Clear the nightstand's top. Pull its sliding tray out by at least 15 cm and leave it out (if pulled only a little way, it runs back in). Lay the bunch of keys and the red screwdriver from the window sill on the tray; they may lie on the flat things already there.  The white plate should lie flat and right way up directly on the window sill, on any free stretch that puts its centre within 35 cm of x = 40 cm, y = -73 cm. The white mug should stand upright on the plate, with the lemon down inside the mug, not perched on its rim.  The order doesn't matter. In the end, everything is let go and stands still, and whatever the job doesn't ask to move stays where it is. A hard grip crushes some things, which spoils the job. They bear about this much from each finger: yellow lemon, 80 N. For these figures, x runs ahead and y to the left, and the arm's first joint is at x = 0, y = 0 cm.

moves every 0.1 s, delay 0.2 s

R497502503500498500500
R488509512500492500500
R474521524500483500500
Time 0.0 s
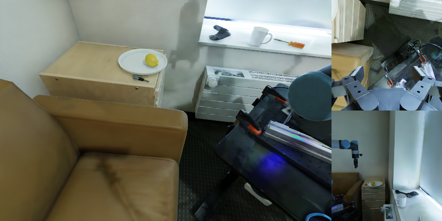C546 R576527399501600502600499506085

R456536537499473500500
R438555547499462500500
R420575552499453499500
R433564540499461499500
R423579536499456499500
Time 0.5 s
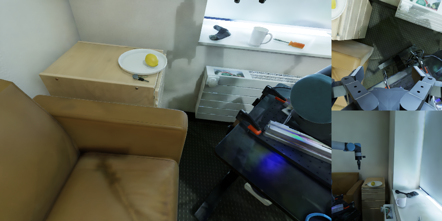C546 R562539410500600502594499535085

R415595528499451500500
R431579520499461500500
R423596512499455500500
R420609502499452500500
R436589498499462500500
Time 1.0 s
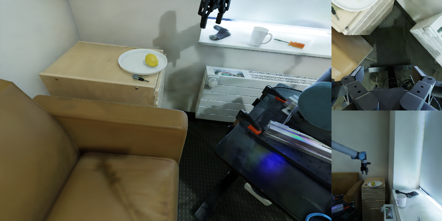C546 R539564419500600501568499573085

R435600489499459500500
R438604481499459499500
R442606475499459499500
R450599472499462499500
R463579475499470500500
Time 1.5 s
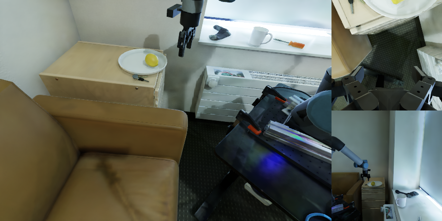C546 R519594416500600500531500595085

R476553482500480500500
R487532488500488500500
R493517493500494500500
R497509496
R499505497
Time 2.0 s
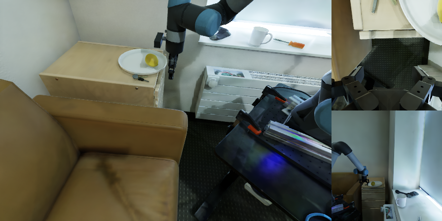C546 R512609412500600500511500599085

R500503498
R500502498
hold
hold
hold
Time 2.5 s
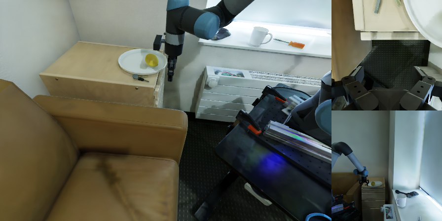C546 R511610411500600500510500600085

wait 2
R496503501500500500460
R491506501500500500460
R486508502500500500460
R482510503
R481510503500501500460
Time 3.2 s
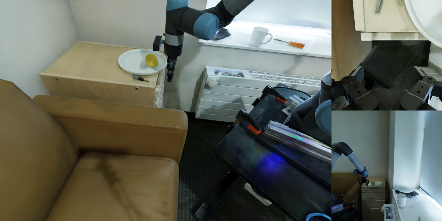C546 R510612411500600500510500600063

R484508503500501500460
R486508503500501500460
R488509502500500500460
R489510502500500500468
R490510502500500500482
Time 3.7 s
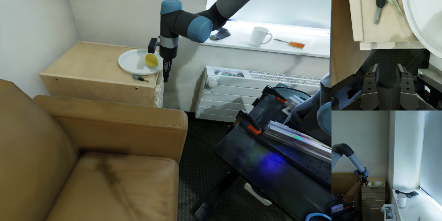C546 R506614412500600500510500599017

R490510502500500500494
R490509502500500500495
R491508502
R492507502
R492506502
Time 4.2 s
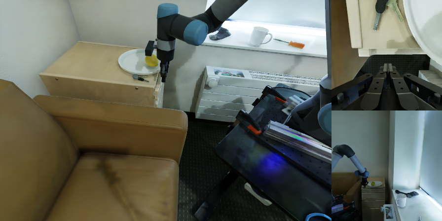C546 R503618412501600499510501599001

R493506502
R493505502
R494505502
R495504502
R495504502
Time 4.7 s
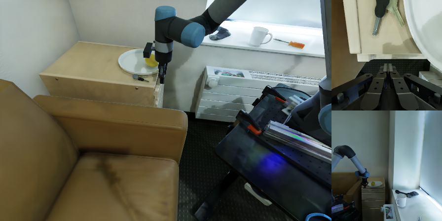C546 R501620412501600499510501599001

R495503502
R495503502
R496502502
R496502502
R496502502
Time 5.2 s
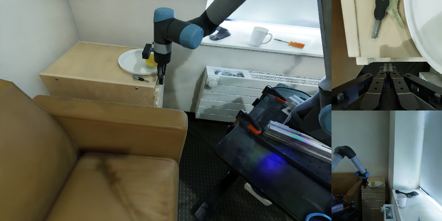C546 R500621412501600499510501599001

R496503502
R496503502
R496503502
R496502501
R495502501
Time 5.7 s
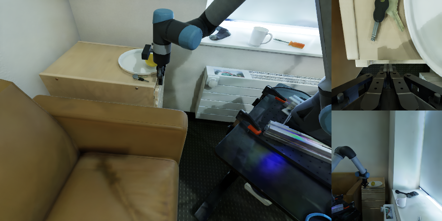C546 R500622413501600499510501599001

R496501501
R497501501
R497500502
R498500502
R498500502
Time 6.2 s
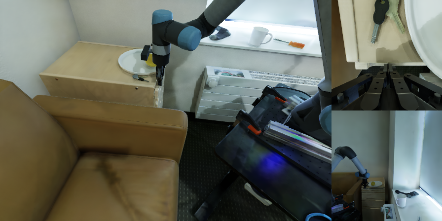C546 R499622413501600499510501599001

hold
hold
hold
hold
R501501499
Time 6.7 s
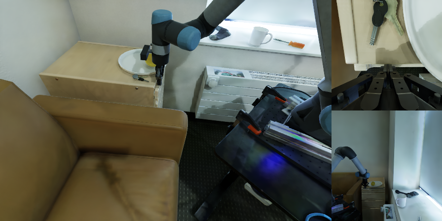C546 R498623413500600500510500599001

R501502499
R501503499
R501503499
R501503499
R501504499
R501504499
R501504499
R501504499
R501504499
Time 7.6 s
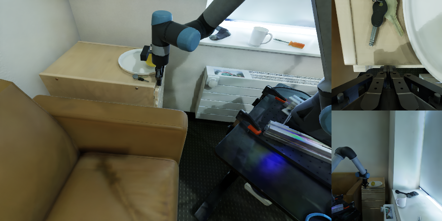C546 R498623413500600500510500599001

R501504499
R501503499
R501504499
R501504499
R501504499
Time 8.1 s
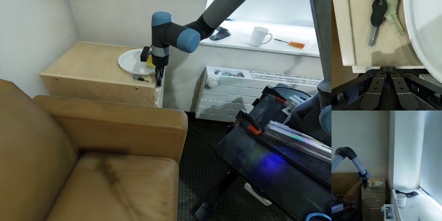C546 R498624413500600500510500599001

R501504499
R500500500
hold
R501499500
R501498499
R501498499
R501497499
R501497499
R501498499
R501500499
R501501499
R501502500
R501502500
R501502500
R501502500
R501502500
R507502499
R513502498
R519502498
R523502497
R526502497
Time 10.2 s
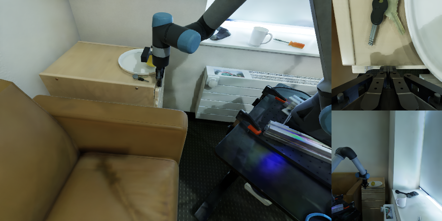C546 R500625413500600500510500599001

R527502497
R528503497
R528503497
R524503497
R524503497
